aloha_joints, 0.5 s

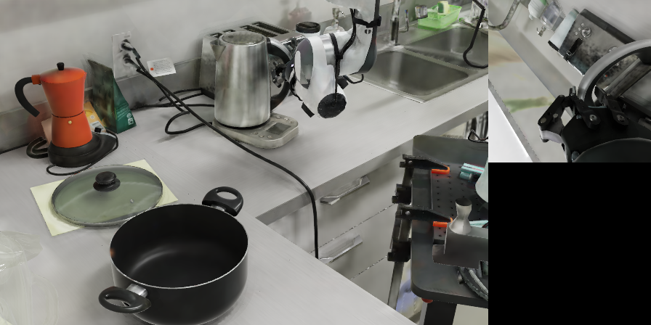R joints 6 45 -31 -123 -133 116 144, 540 -424 192, 48 -88 -1, 67 37 -64, 49. Camera 276 1111 751, 21 -84 -50, -97 -24 0
[0.109, 0.791, -0.545, -2.148, -2.321, 2.025, 2.511, 0.56]

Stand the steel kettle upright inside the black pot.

[0.108, 0.791, -0.545, -2.147, -2.322, 2.029, 2.511, 0.09]
